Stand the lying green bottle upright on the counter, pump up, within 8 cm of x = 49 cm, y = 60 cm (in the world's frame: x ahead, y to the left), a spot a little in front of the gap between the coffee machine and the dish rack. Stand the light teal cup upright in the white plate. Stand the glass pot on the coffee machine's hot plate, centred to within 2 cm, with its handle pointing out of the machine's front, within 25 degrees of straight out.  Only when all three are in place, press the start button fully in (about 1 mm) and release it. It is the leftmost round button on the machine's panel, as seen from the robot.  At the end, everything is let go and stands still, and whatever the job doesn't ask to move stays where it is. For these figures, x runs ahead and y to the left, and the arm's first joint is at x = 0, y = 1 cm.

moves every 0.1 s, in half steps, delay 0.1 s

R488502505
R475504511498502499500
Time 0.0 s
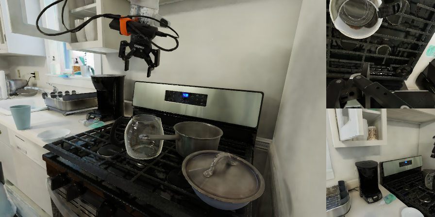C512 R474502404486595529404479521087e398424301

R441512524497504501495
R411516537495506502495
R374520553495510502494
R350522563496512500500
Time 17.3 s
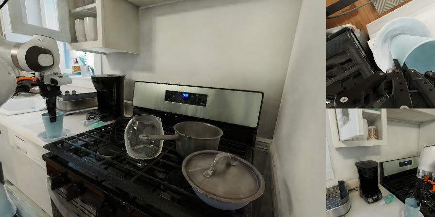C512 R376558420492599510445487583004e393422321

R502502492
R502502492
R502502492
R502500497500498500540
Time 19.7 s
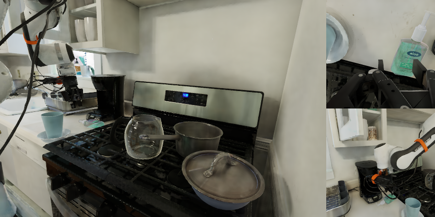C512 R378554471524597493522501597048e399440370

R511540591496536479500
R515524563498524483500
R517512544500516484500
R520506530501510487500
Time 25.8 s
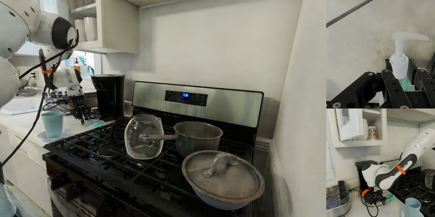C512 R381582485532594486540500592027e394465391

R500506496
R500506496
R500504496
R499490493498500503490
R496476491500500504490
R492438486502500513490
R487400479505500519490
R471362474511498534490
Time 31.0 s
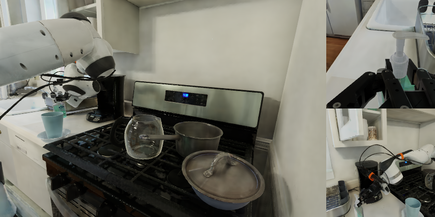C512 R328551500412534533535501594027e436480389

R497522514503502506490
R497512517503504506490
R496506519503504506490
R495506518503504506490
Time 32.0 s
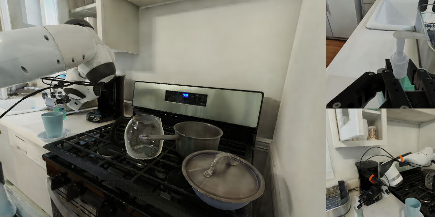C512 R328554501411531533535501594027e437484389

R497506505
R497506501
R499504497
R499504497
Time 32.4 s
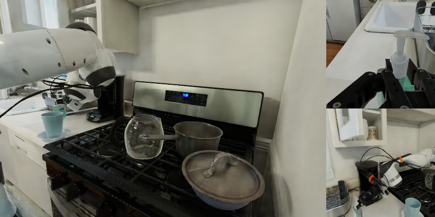C512 R327554502411529534536501593027e437486390

R502504497
R502504497
R501504498499500497531
R500502500499500497531
R500502500499500497530
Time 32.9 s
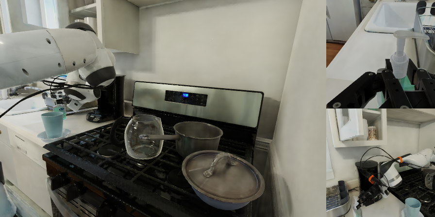C512 R327554502411529534536500593031e437486390

R500498500499500497522
R514492496499500497513
R527488492
R557474477497500496500
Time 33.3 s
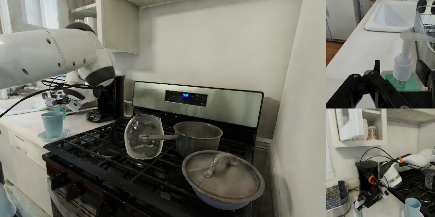C512 R327555502411530534536500593058e437486390

R584458460498498492500
R605430428495496476500
R612402398489492462500
R608384373484490447500
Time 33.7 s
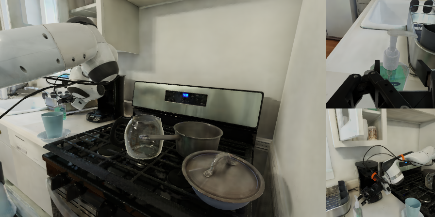C512 R337550502413532537538497593058e440479385

R606382355480490434500
R608392345476490425500
R617398343478492417500
R633410345479494410500
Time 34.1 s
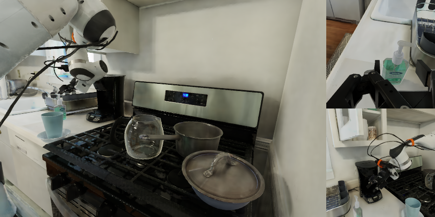C512 R348532488418550529531496595058e436452369

R643422351483496408500
R620456379486500419500
R621476382487502417500
R592496405488506431500
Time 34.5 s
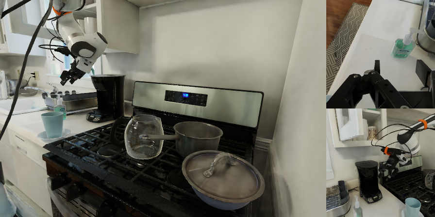C512 R362519473432570522524493597058e417431349

R604496396488504427500
R624502386490502423500
R640506368488500422500
R654516359487500424500
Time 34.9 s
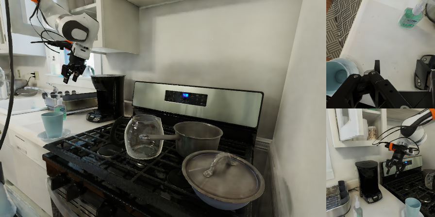C512 R375516462456588518520490597058e388425336

R661530352484500427500
R666542347483498428500
R665548345482498430500
R666550343481498432505
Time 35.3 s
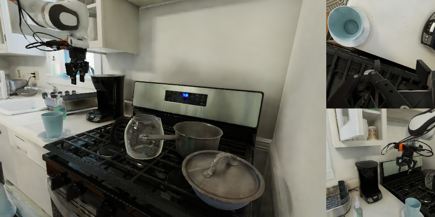C512 R395517447489598515514487598058e366429325

R665548345481498432505
R666546347483498431506
R665544349483496431500
R666542347483496431500
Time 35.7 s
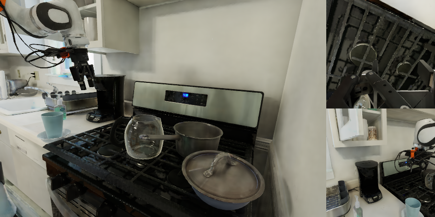C512 R416521429519598508508490599063e352437317

R667540346483496431500
R662538350483498433500
R655536353483498436500
R636532368484500443500
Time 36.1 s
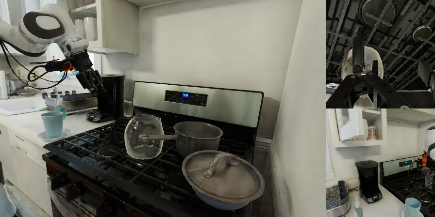C512 R436525413548588506502492600063e341447310

R622526380484500450500
R597520401486502460500
R578514418485502469500
R557510438487504479500
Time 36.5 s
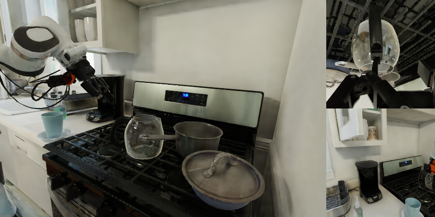C512 R450528401565576505499495600063e334456308

R543508451489504487500
R536508460489506491500
R532510463490506494500e483520522
R529512464490506494500
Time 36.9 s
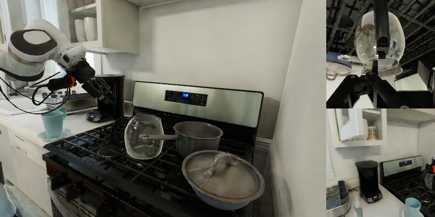C512 R452528399569572505498495600063e332459307

R529512464490506494500
R525510468491506495500
R516506479495504497500
R506504490
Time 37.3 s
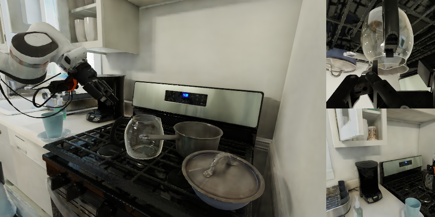C512 R456529395571570500500500600063e330460309

hold
R494502503
R494502503
R494502503
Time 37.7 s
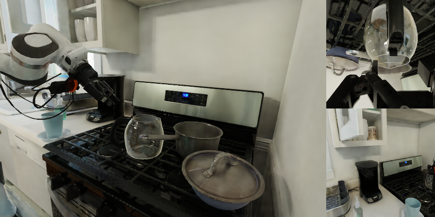C512 R457529394572570499501501600063e330461310

R494502503
R496502503
R496502503
R496502503
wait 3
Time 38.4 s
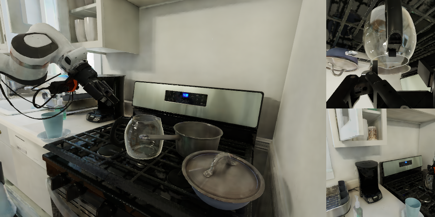C512 R456529394571570500500500600063e330461311

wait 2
R510512499
R521524500
R544548499499498502500
R566568500
R571574501
R566574500
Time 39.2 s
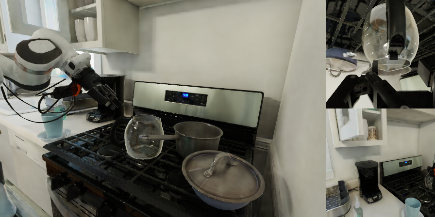C512 R461534394573569500500501600063e331458317

R552562506502500505500
R538550510502498505500
R520532513502498505500
R509518517
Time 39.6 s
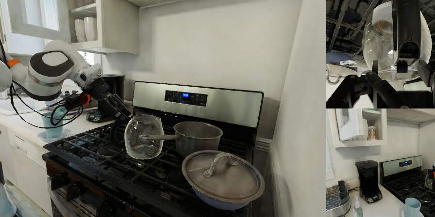C512 R469542392572570499501501600063e336452331

R502508517
R502504517
R503502515502496501460
R502502513500496500460e502502513
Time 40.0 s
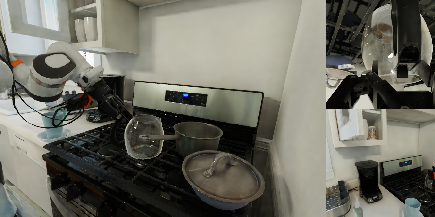C512 R470543393571571499501501600061e338451333

R503502511500496500460e499504513
R503502506500498500460
R504500505500500500460
R502500501502500501469
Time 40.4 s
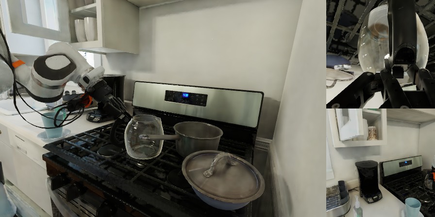C512 R470544394571571500499501600030e338451335

R501500498500500500471
R500500500500500500471
R498500499500500500471
hold
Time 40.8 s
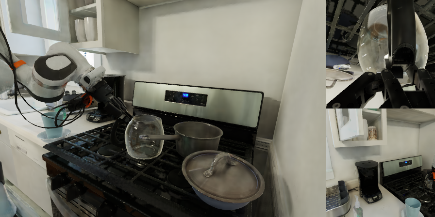C512 R470544395571571500499501600029e339451335

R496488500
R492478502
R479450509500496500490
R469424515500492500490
